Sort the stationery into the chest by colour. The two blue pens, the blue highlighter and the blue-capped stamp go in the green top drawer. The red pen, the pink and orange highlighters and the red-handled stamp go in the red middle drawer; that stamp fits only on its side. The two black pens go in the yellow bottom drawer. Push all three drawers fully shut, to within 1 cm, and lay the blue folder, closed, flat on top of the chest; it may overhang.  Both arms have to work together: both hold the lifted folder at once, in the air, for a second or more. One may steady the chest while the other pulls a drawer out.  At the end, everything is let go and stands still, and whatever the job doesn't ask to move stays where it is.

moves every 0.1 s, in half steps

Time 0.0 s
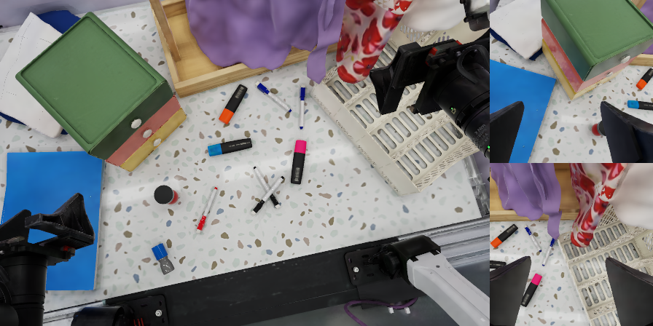C579 R557608309473544586596502529087 L425622258477531592595485529087

R481514492500490502500
R461526483502478502500
R439538477503466505500
R422530473509458506500
R412518473514452509495
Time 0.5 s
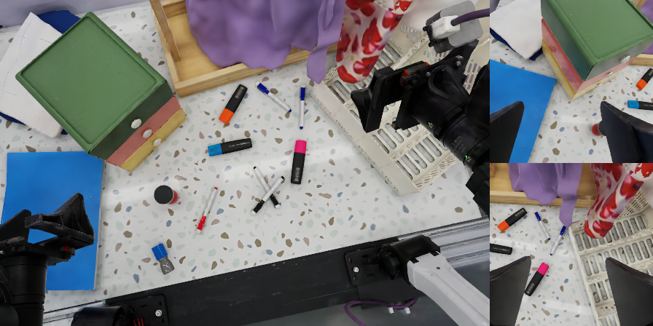C579 R551618305463549579592505540087 L425622258477531592595485529087

R409512475518450510495
R409512475518450510495 L504502501499504504500
R409512475518450510500 L505504503498506510500
R407512474518450512500 L513510507495516522495
R407512474518450512500 L520514510493524533495
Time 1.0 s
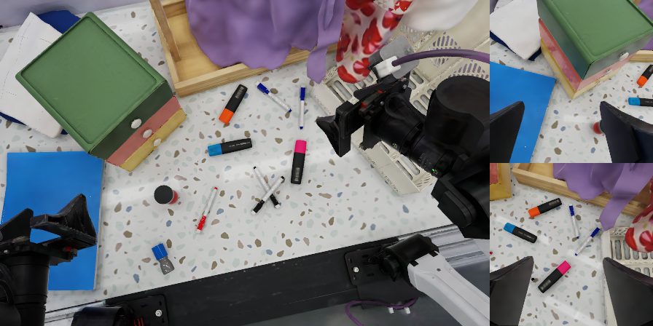C579 R536628299441546566577508563082 L426623258480531593596489525084

R408512472517448514500 L522518513491530541493
R408510472519448514500 L523514517494532546500
R405514474517448514494 L521510519496532548493
R405520474516448512494 L524508519498534549495
R404522471516448512494 L523504519498534549493
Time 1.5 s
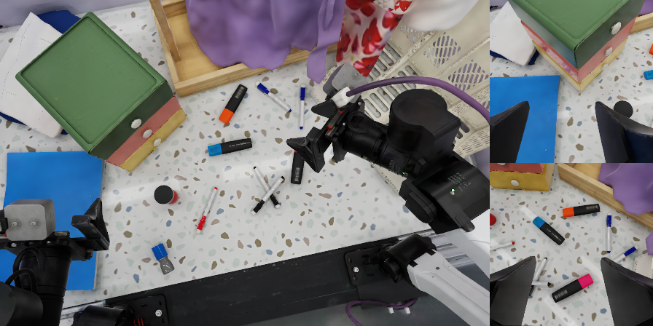C579 R522636293423542548557510582076 L431628259491535593599515504074

R406522470516448514500 L522504521498534549500
R407520468516448514500 L522504521498534549494
R409520468517448516500 L524508519498534549500
R409520466517448516500 L527508518498536549494
R409520464517448516500 L527508518498536547500
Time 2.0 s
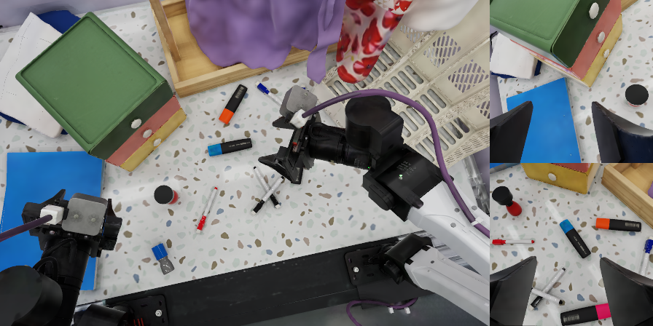C579 R507646288411538525532511594074 L435631262500539592589541482066

R410520463515448515495 L524506519498536547493
R410518463515446515495 L526508520498536547500
R412520461515446517495 L529508518498536547493
R412518461515446517500 L531508517498538547500
R410510463516446520500 L529508516498538547494
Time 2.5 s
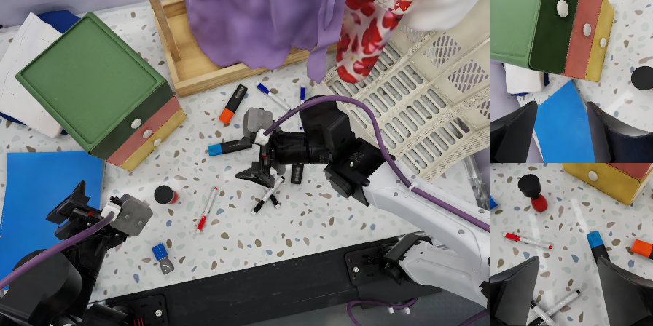C579 R494659281407536499504513599069 L439634264508546588568562462057

R405502466518446522500 L527510518498536547500
R402494469519446525500 L527510518499536545494
R406494470519448525500 L527510516499536545500
R430484475518460522500 L520504512501528533500
R437484477514464519495 L518500510502524529495
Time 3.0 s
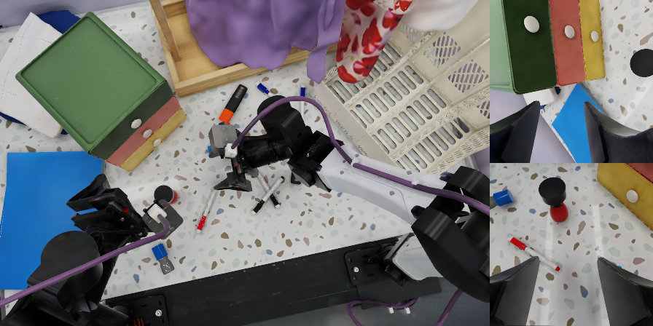C579 R481666275408532477479511597068 L443637267512554584541574447050

R443484478514466519495 L516502510501522525500
R441486479512466519500 L518504510499522524500
R449492479511470517500 L516502510500518520500
R457492479507472514500 L515498507501516516500
R461486483509476514500 L513496507501514513500
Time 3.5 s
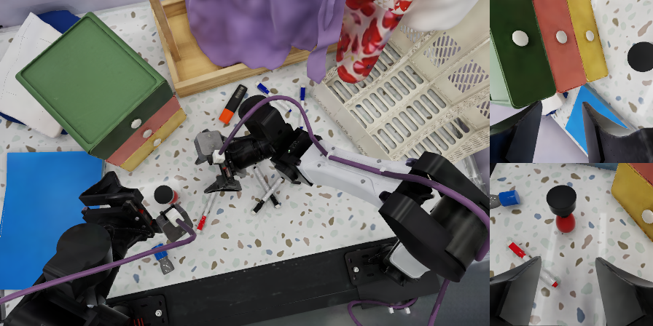C579 R475669273411530466467508594064 L445639268514557581526576441046

R463482484507478514500 L511494506502512511500
R467486483506480511500 L511494504502512511500
R469490481506480509500 L511492504502510511500
R469490483504480509500 L511492504502510509500
R473492484504482509500 L509492504502510509500
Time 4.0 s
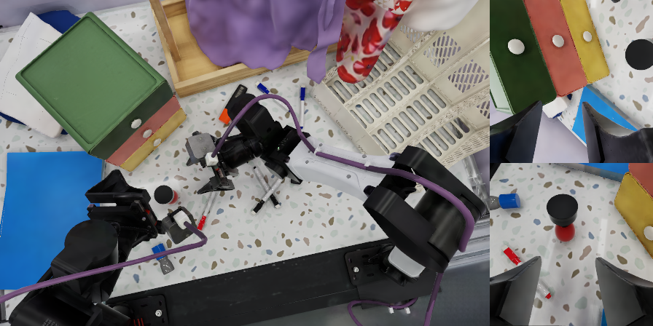C579 R471670272412528461460504592064 L447640269515560579518577439046

R479490483503484507500 L507490504503506505500
R485490485501488506500 L506488501503506503500
R487486485501488506500 L506488501
R486486487501490506500 L506488501
R486486489501490506500 L506488501
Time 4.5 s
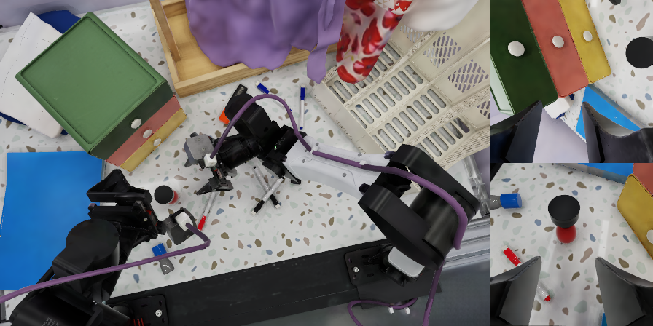C579 R470670272413527458458503590064 L447640269515560579514578438046

R486486489501490504500 L504490501
R488488489501492504500 L504490501
R493492492502494502500 L502490502
R499498494 L502490502
L502490502
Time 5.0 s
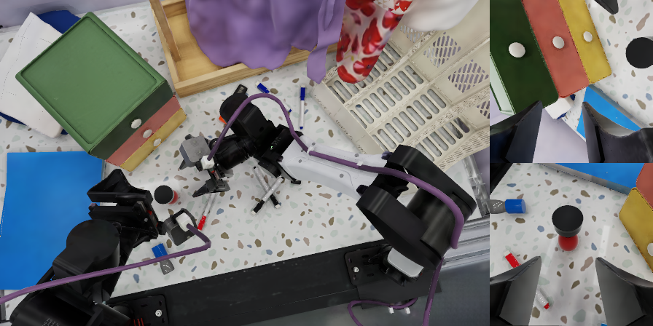C579 R468668270414525455454501589064 L447640269515560579513578438046

L502490502
L500494500
L500496500
hold
hold
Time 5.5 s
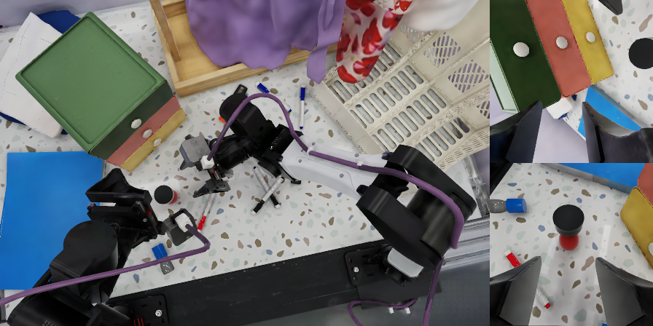C579 R468669270415525455453502588064 L447639269515559579514578439046

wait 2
R483508492
R465516482
R452520476
R447520479
R460508494502506502500
R464498505503508505500
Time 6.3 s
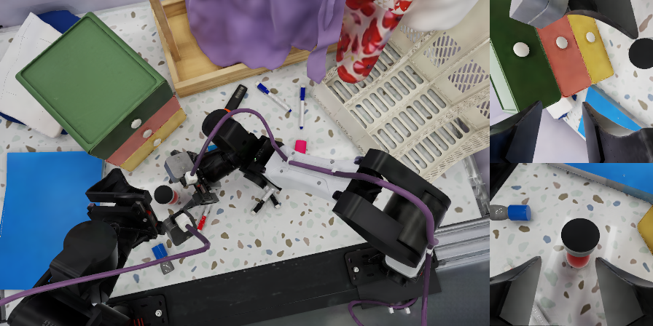C579 R462673263417526451450503586064 L447639269515559579514578439046

R466494507503510505500
R466496505501510504500
R473498502502508502500
R476498505500508502500
R478496508502508502500
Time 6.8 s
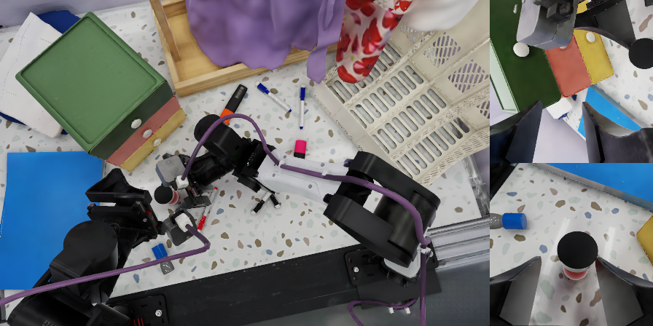C579 R458673262416526452451502587064 L447639269515559579514578439046

R476496507502508502500
R475498503502508502500
R475498503502508502500
R480498506500508502500
R485496511502508502500
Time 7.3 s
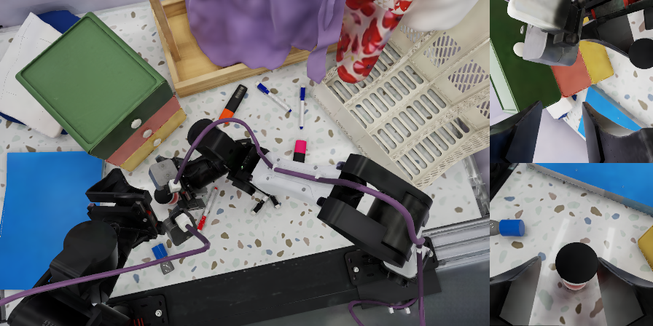C579 R455673260416526452451502587064 L447639269515559579514578439046

R489496514502508502460
R491496512502506502460
R491496512502506502460
R494498511500506502462
R494496509500506502462
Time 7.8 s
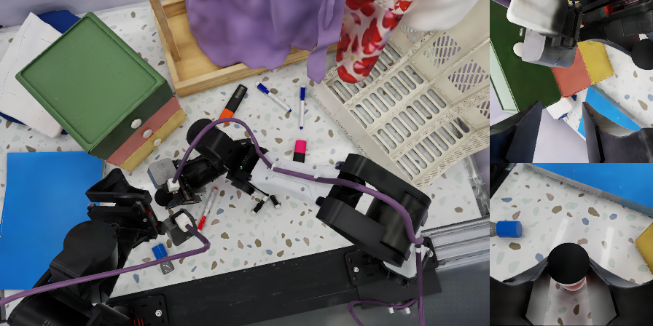C579 R454673261416526453452502588039 L447639269515559579514578439046

R496496509502504502462
R497496505
R499496504
hold
hold
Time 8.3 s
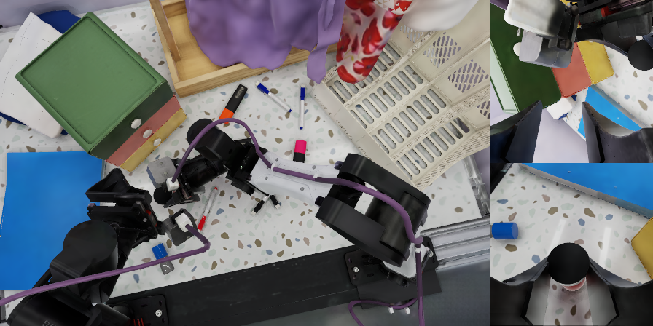C579 R454673262415526455453501588039 L447639269515559579514578439046

hold
R504476501
R507452504
R524430511504500499490
R539410518509498498490
R558398527517496497490
R571402533523494499490
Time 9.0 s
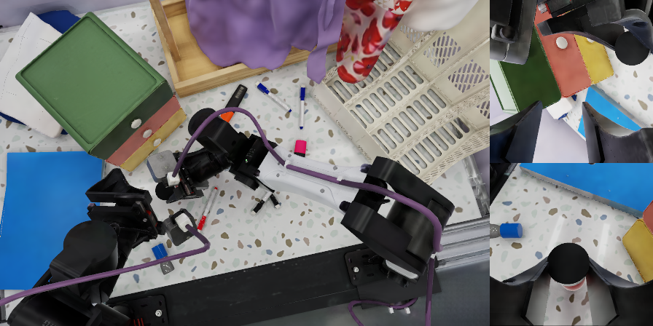C579 R457664265415529457454499589039 L447639269515559579514578439046

R582422530521492496490 L503506507499502504500
R590442521520488492490 L504512511498506508500
R591454515519488488490 L511526527496514520500
R591450515521488486490 L516542540493522531500
R591446513525488487490 L520556549492528539500
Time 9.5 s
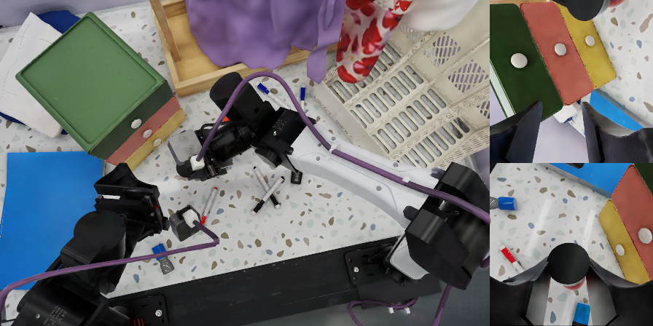C579 R470655275416539461454489588039 L449642273516562577504578437046

R593444514528488485490 L522558552491532543500
R594450518533492480490 L520558551493534543500
R598458521536496477490 L516560550492534545500
R597466523541500472490 L516558552492534545500
R597470525543502468490 L514556552494534546500
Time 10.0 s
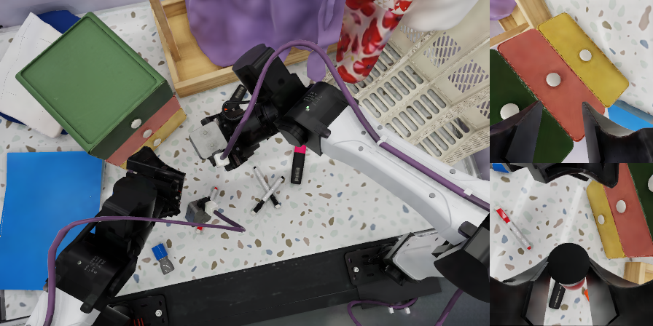C579 R482647282420552469452477585039 L454651281514569571476572434046

R593472526546502467490 L512550550495532544500
R584474526545504469490 L509538547496530538500
R570482517534502474490 L504518538500522529500
R563484513529502478490 L496506536502516521500
R555484512526502481490 L493500533503512515500
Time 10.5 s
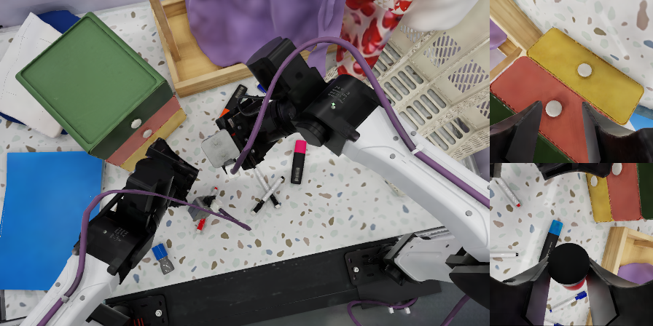C579 R493644289430570487450464578039 L456660288511575565451561438046

R550480513524502483490 L489504530501508515500
R547476510524502485490 L491508525499508512500
R540476504519502490490 L494508519498506510500
R535478499514500491490 L488504518498504508500
R531480496509500494490 L486502519499504506500
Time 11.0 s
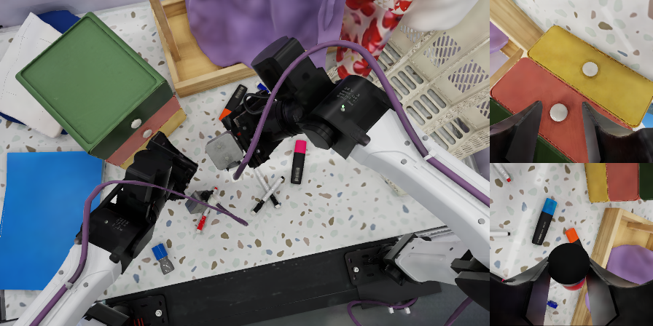C579 R498643293435576497449459575039 L455661291509575565446559440046

R530482494508498493490 L482502519
R528482494508498493490 L482504519
R526480493507498495490 L486504516
R524478491507498497490 L493504513
R522478490 L496504509
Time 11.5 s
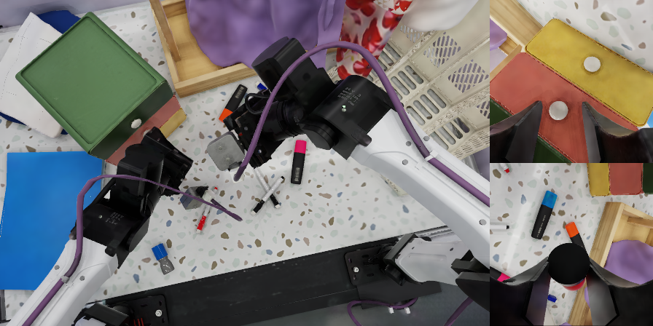C579 R499643294437577499448458574039 L453660293509575565446559440046

R521478488 L496504507
R519480488 L495504505
R519482488 L495504505
R517484489 L495504503
R512492492 L498504502
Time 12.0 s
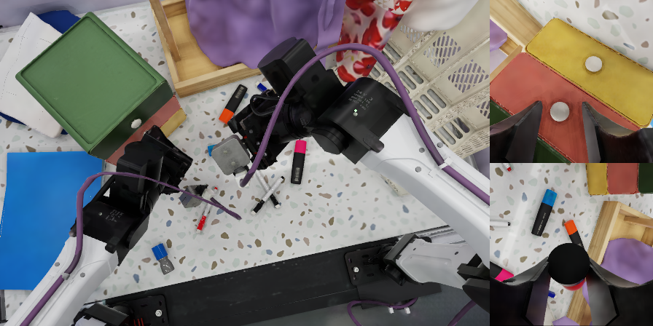C579 R501640292436577500447456573039 L453661294509575565445558440046

R505500495
R502504498
R500506500
R498504502
R498504502
R498504502
R498504502
R498504502
R498502502
R498504502
R498502502
hold
R498502502
hold
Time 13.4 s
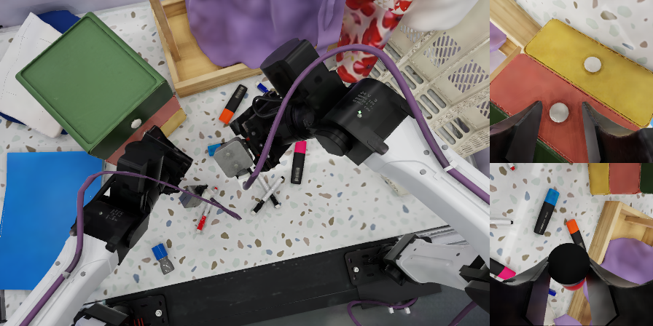C579 R502640292437578500446457573039 L453661294509576564444558440046

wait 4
L497498503
L494496507
L492494510
L494494511
L496496509
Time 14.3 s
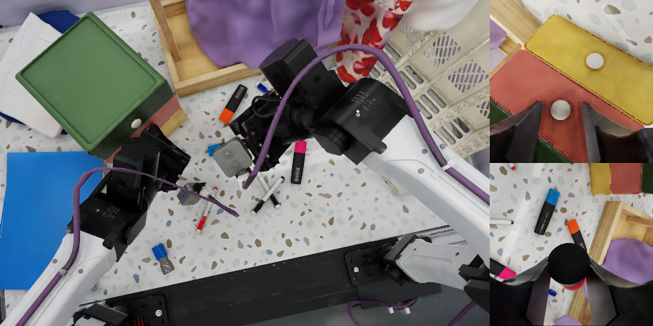C579 R502641292437578499446457573039 L452660295509576564444557440046

L494494509
L494494507
L492496507
L495496505504496501460
L493496505504496501460
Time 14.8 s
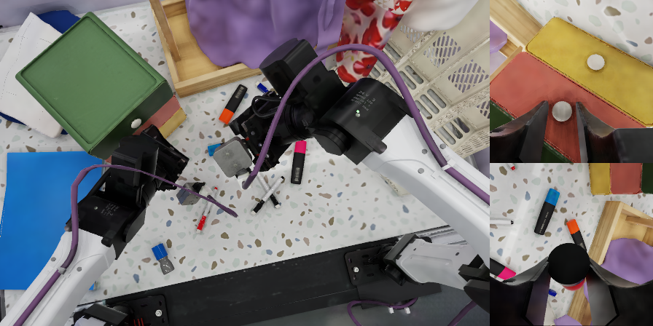C579 R501640292437578499446457573039 L452660296511577563444557440027

L493494505504496501468
L494494507504498501480
L495494505504498501480
L495494505504498501480
L495494505
L495494505
L507494495
L517494485
L533496470
L544496456
L558496441
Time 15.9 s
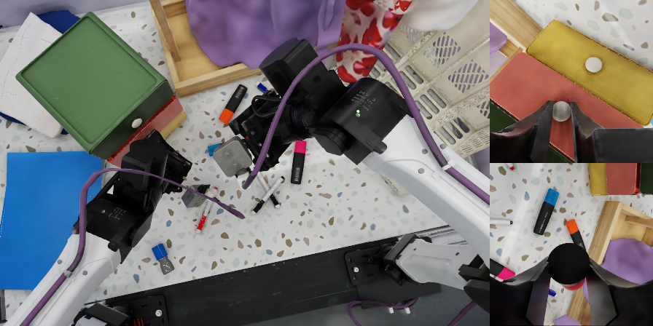C579 R501640292437578499446457573039 L455660293508577564444556439021

L565496432
L568496429
L566496430
L548496447
L543494452
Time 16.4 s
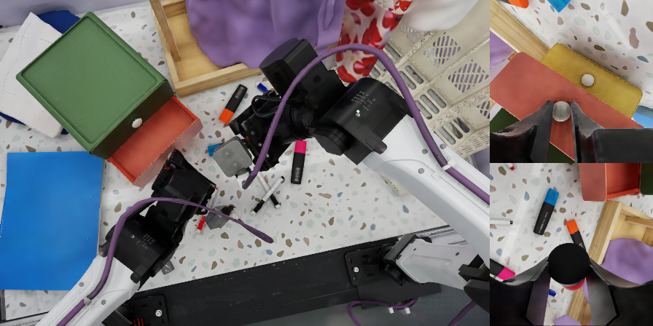C579 R501640292437578499446457573039 L466660284507576564444556439021

L538494457
L538494455
L533494460
L528494465
L525494469
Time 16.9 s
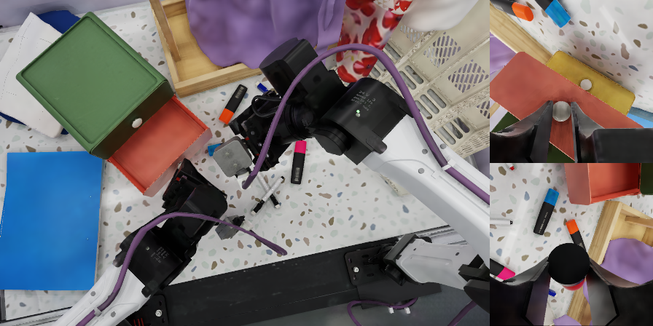C579 R501640292437578499446457573039 L471660279507576565444557440021

L523494470
L522494472
L522494472
L522494472
L518494475
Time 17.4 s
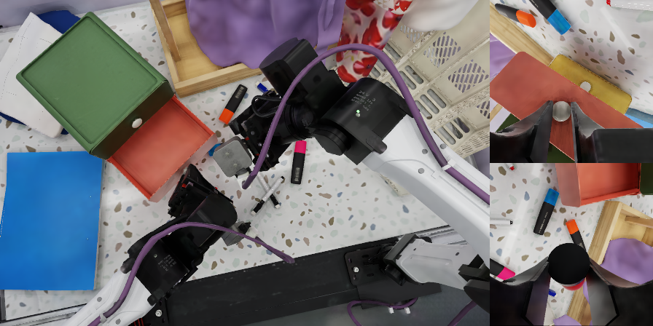C579 R501640292437578499446457573039 L474660276508576565444557440021

L512494480
L510494484
L509494486
L509494486
L507494487
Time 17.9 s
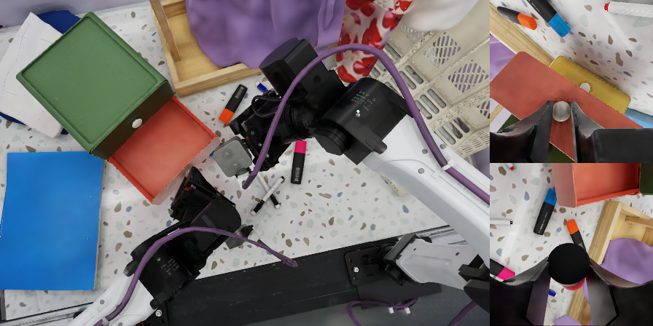C579 R501640292437578499446457573039 L475660275508576565444557440021

L504494491
L501494494
L498494498
L498494500
L498496502
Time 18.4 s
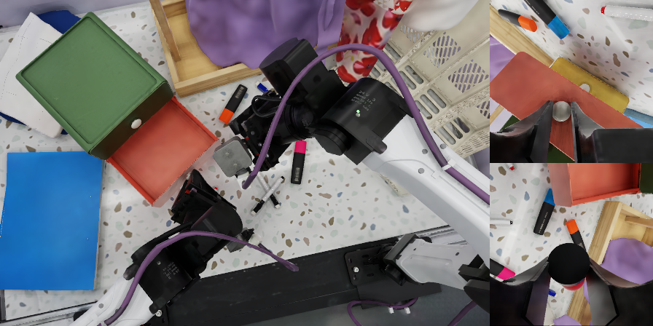C579 R501640292437578499446457573039 L475660273508576565444557440021

L500496502
L499496504
L499496504
L499496504
L502496502
L502496502
L502496502
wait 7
L502498502500500498523
L502498502500500498523
L502498500500500498521
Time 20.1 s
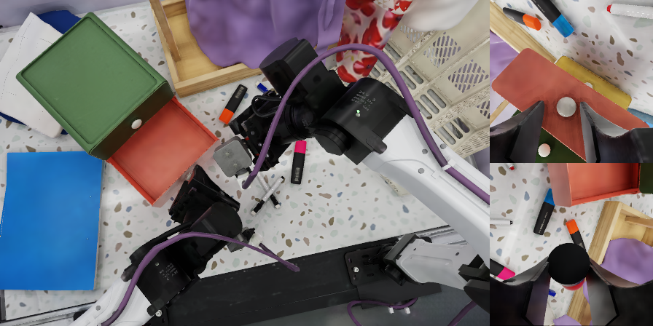C579 R501640292437578499446457573039 L476658274510575566445559441042

L500508498
L495522495495500505500
L495522495495500505500
L495522495495500505500
L495522495495500505500
L495520495495500505500
L510514480495500505500
L526504465
